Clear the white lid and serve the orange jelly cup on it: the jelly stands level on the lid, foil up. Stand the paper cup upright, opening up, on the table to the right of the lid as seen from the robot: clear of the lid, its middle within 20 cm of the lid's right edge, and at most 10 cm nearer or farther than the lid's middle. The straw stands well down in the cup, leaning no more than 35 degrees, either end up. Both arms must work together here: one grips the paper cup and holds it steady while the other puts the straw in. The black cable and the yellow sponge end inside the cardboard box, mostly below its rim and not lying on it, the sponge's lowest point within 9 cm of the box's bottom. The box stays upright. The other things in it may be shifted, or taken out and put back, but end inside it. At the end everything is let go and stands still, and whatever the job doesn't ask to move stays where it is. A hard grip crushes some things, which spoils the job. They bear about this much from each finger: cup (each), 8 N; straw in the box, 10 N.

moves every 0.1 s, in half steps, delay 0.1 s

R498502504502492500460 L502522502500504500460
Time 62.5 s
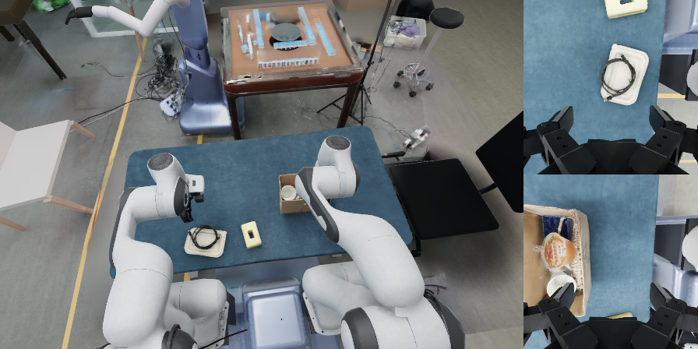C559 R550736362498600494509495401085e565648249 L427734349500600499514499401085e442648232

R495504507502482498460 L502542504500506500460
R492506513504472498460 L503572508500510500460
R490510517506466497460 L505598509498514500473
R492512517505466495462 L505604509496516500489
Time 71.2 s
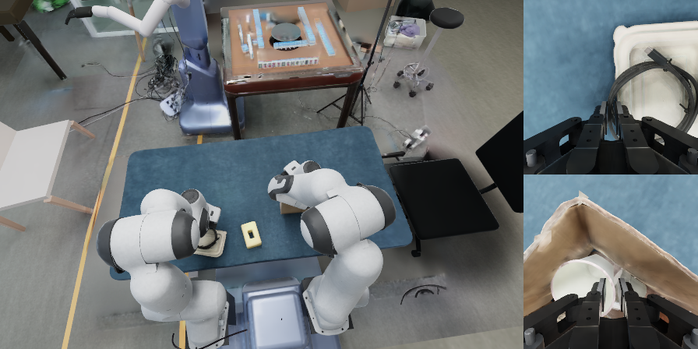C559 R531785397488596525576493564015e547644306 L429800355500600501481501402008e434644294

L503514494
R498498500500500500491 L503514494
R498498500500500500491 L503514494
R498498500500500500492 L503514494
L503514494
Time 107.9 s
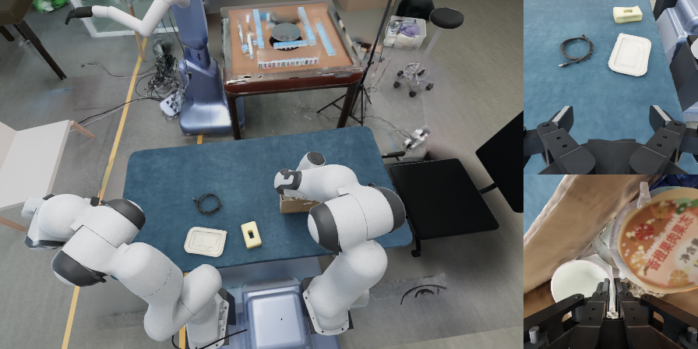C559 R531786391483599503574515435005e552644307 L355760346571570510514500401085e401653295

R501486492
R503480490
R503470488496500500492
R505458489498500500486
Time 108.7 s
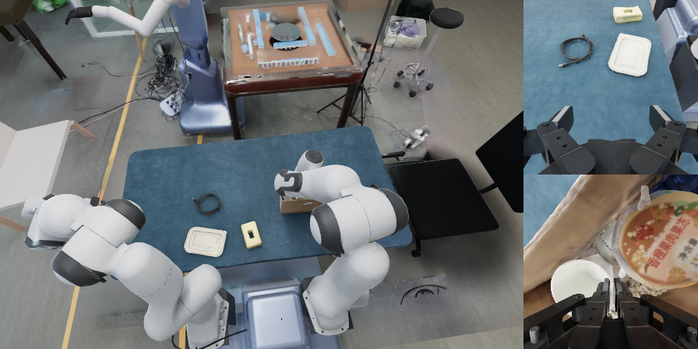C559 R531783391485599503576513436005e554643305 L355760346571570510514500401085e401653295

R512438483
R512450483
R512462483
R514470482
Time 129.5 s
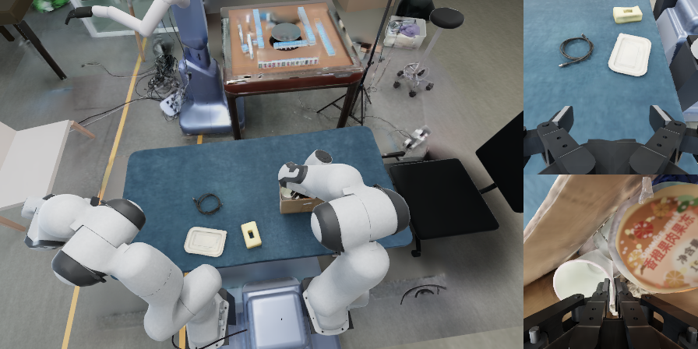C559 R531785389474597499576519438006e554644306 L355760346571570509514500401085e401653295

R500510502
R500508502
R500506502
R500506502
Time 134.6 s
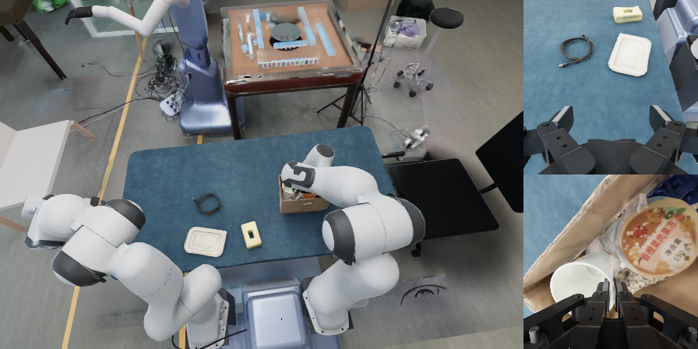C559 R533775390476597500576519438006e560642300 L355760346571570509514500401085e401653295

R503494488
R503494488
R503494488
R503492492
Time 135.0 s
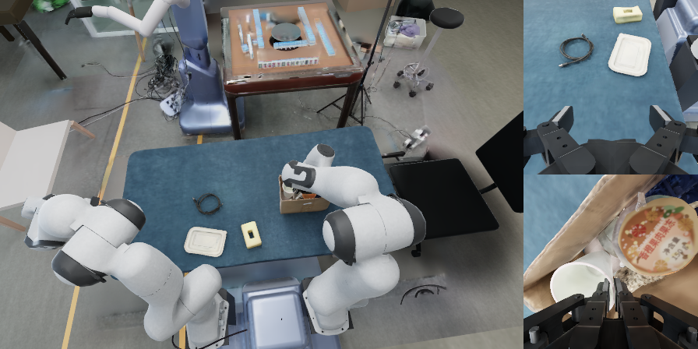C559 R533775390476597499576519438006e560642299 L355760346571570509514500401085e401653295

R501494492
R500496496
hold
hold
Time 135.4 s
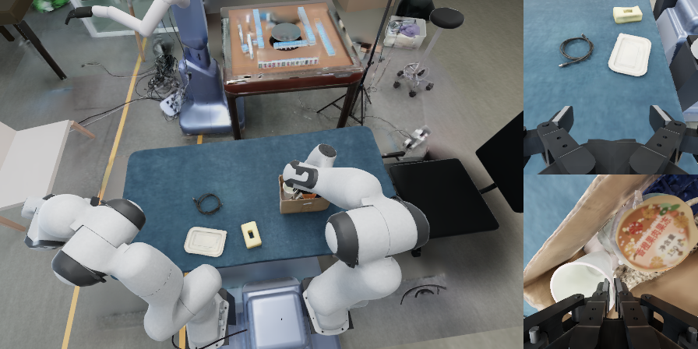C559 R533774389475597499576519438006e561641298 L355760346571570509514500401085e401653295

hold
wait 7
R500496502
R500490502
R502474500
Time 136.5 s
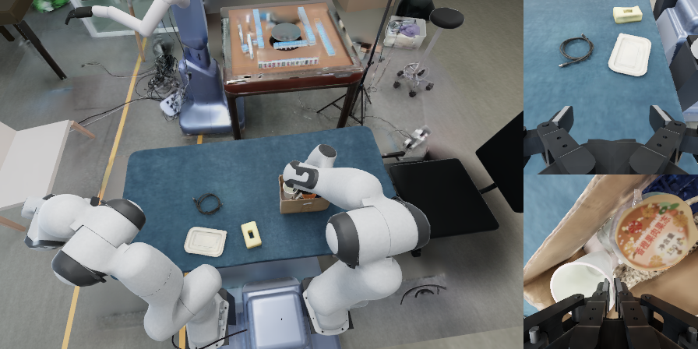C559 R533774389476597499576519438006e562641297 L355760346571570509514500401085e401653295

R502460500
R500436500
R500418498
R498400498
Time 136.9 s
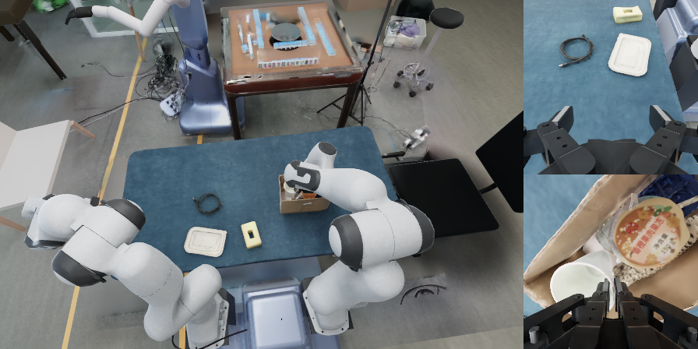C559 R534769389477597499576517438006e564641294 L355760346571570509514500401085e401653295

R496388496
R495380495
R493376495
R475382489502494500494
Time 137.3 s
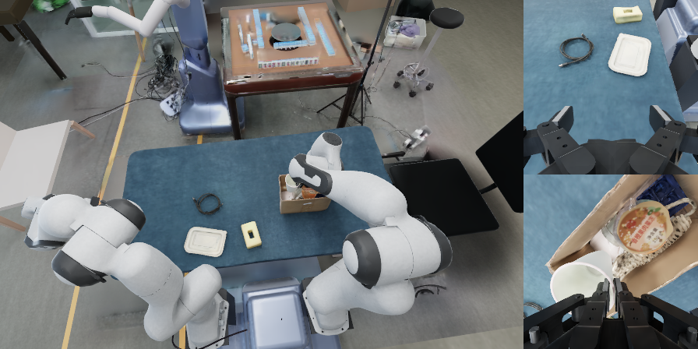C559 R535754388476597499576518437006e570641284 L355760346571570510514500401085e401653295

R458392483500488500514
R433424474500480498500
R415454470500476498500
R421480473500478496493
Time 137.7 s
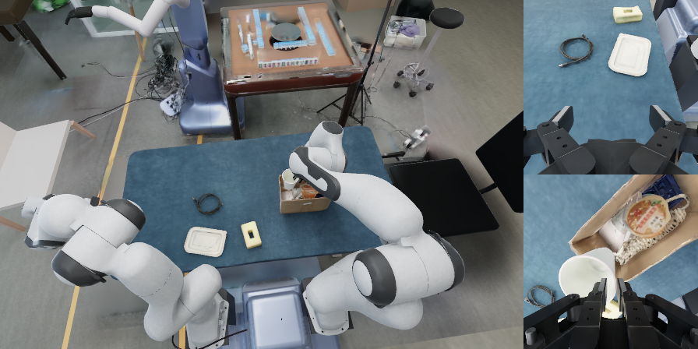C559 R529740385476597497580518443020e573641277 L355760346571570510514500401085e401653295

R415494470498476496486
R411498470498474496487
R420498475498476498500
R414502476498476498500
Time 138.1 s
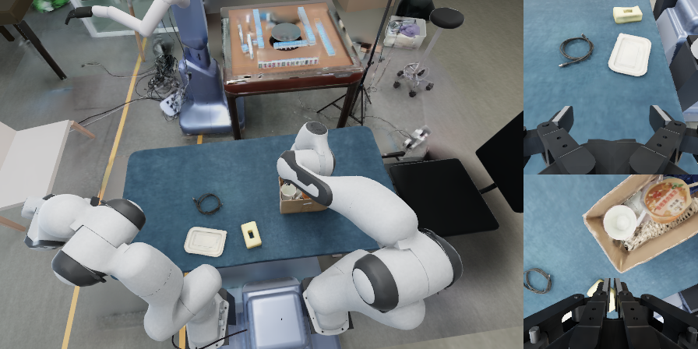C559 R518739380479598495587516453006e572641277 L355760346571570510514500401085e401653295

R410506475498474498500
R418508480496478498494
R412518480496478498514
R406524479496478500500
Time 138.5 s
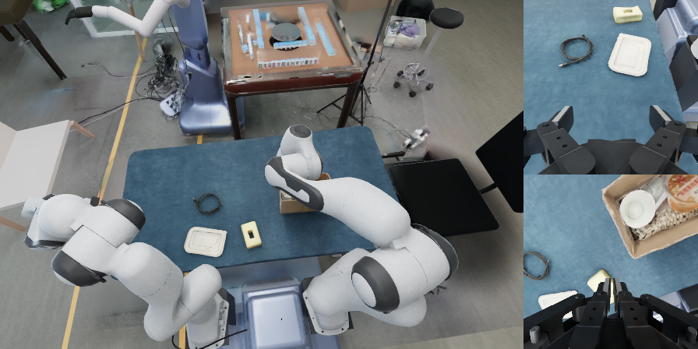C559 R508740376482598493591514462002e570641279 L355760346571570510514500401085e401653295

R414524482496480500500
R408532481496482502493
R401540482498484504486
R409538485497486506487
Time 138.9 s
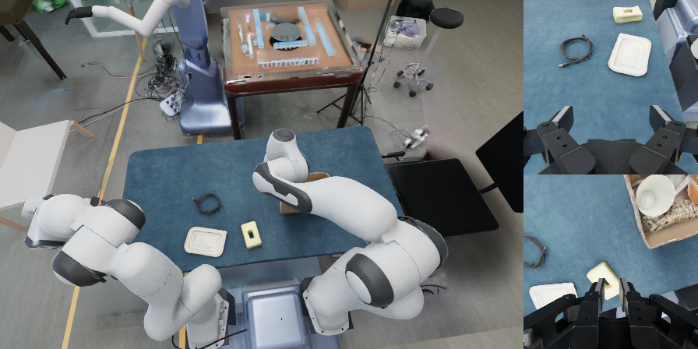C559 R499744372486599490595510471006e567640282 L355760346571570510514500401085e401653295

R403542483497488506500
R398544480497488506500
R405540483497490508500
R402542480497488508494
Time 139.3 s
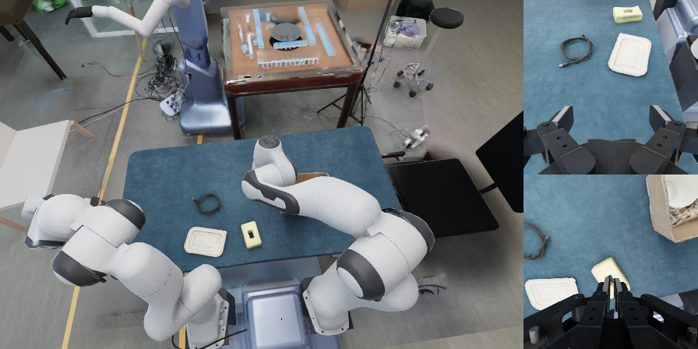C559 R489750368488599490597509477006e562640286 L355760346571570510514500401085e401653295

R398546478497488508514
R408540481497490508500
R408552481495490505500
R410562481495490505492
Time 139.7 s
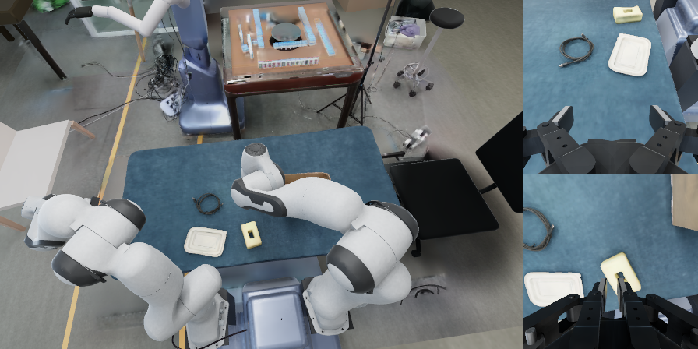C559 R480756365489599489598509483020e556641291 L355760346571570510514500401085e401653295

R423554487495492507486
R434564492495494507487
R448564496497496508500
R456560499497496508500
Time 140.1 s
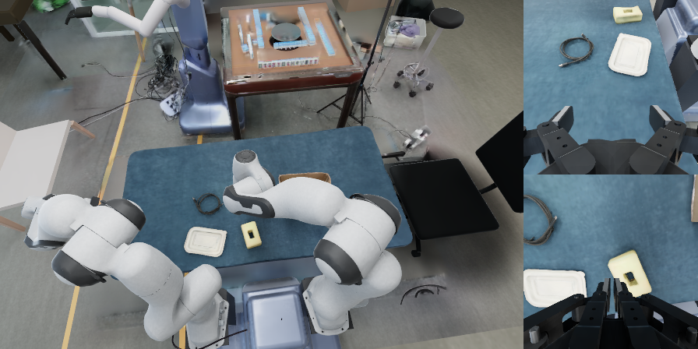C559 R474764363491599488599508486006e550642295 L355760346571570510514500401085e401653295

R462556498497498510500
R466548496497498510494
R468542496497498510514
R470536495497498510500
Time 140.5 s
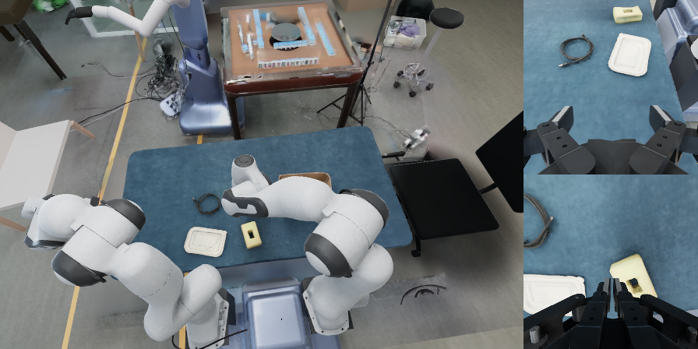C559 R472771364491599487599507486002e545643299 L355760346571570510514500401085e401653295

R470530495499498510500
R472526495499498508493
R472526495499498508486
R475528493499498508487
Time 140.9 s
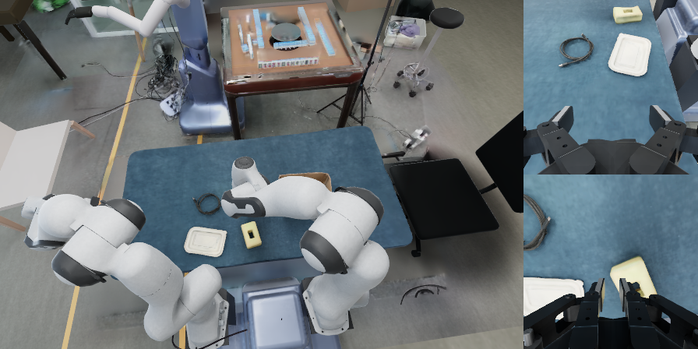C559 R472774364491599487599507486006e543644301 L355760346571570510514500401085e401653295

R475530493499498510500
R475526493499498510500
R477522493499498508500
R477516493499498508494
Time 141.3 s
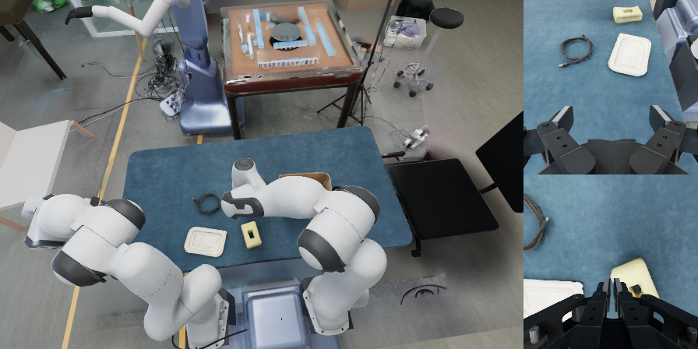C559 R472776364490599487599508486006e542644301 L355760346571570510514500401085e401653295

R477512493499498508514
R477510493499498508500
R477510493499498508500
R481510494497500508493
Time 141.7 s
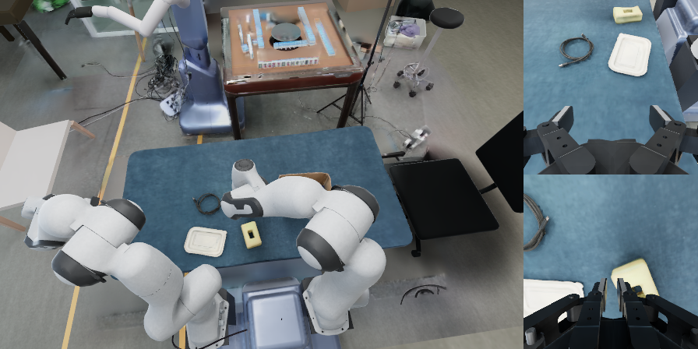C559 R471776363489599487599509487020e541644302 L355760346571570510514500401085e401653295

R486508496497500506486
R494504499500500502487
hold
hold
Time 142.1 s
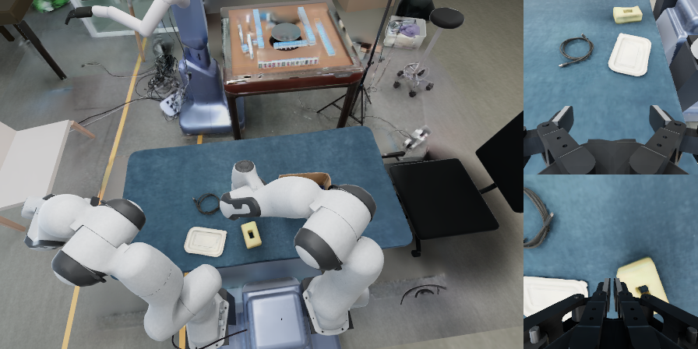C559 R469778363487598487599511487006e540645302 L355760346571570510514500401085e401653295

R498496500
R498496500
R498496500
R500496500
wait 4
R510486503500500500514
R519474506500500500514
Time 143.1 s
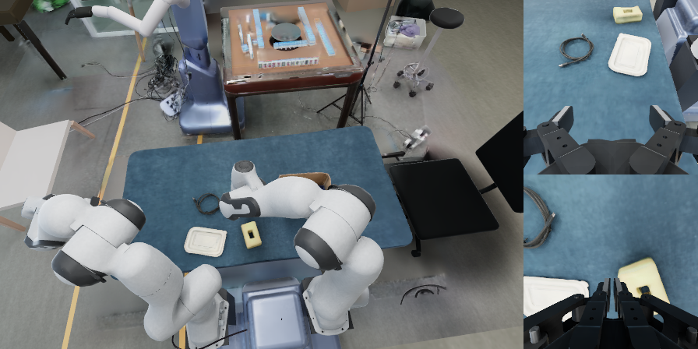C559 R469778363487598487599511487007e541645302 L355760346571570510514500401085e401653295

R543446515498500500513
R564422524
R595400533498502498500
R616386540500504498500
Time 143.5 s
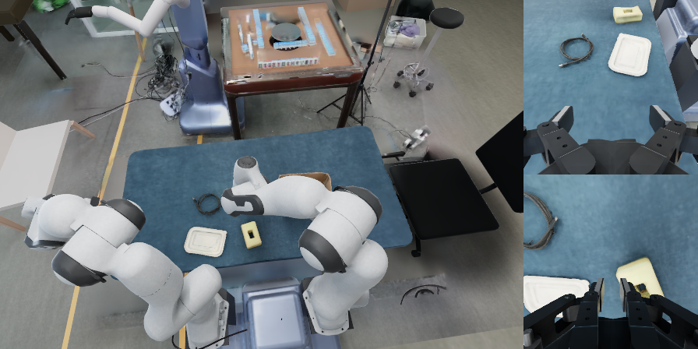C559 R473770366485598486598512485020e546643299 L355760346571570510514500401085e401653295

R622404538502508498500
R621428532502512498500
R616454524502514498500
R591478511500510496500
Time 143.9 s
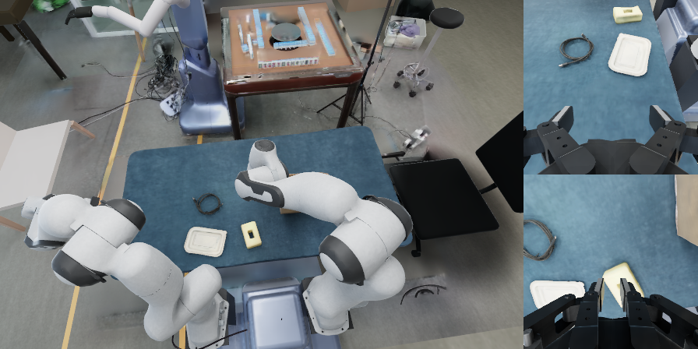C559 R487756374482598489596515477020e556641292 L355760346571570510514500401085e401653295

R589492510501512494500
R593498515501516494500
R604500522500522496500
R593498517500520496500
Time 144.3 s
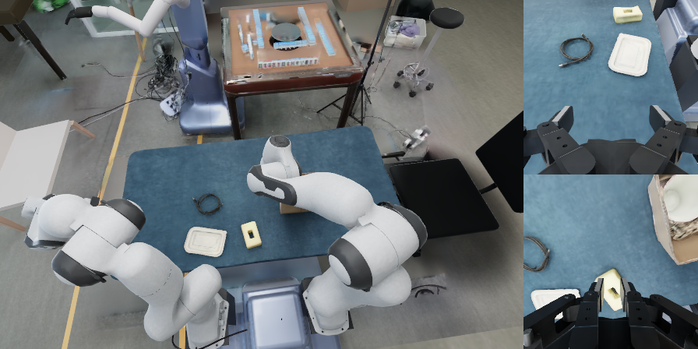C559 R498755377481598490594516469020e561640289 L355760346571570510514500401085e401653295

R594496519500522496500
R596494519502524496500
R602494522502528496500
R587496516502524496500
